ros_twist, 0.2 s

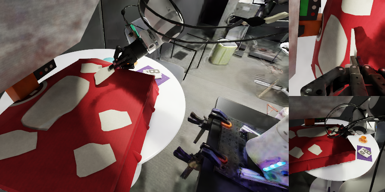R 684 19 169, 54 64 -55, -36 -42 -83, 1. Camera 327 446 526, 29 -67 -69, -87 -48 10

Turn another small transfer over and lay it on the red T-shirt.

twist: {linear: {x: 0.001, y: 0.004, z: -0.006}, angular: {x: -0.02, y: 0.01, z: -0.01}}
gripper: {position: 0.000}
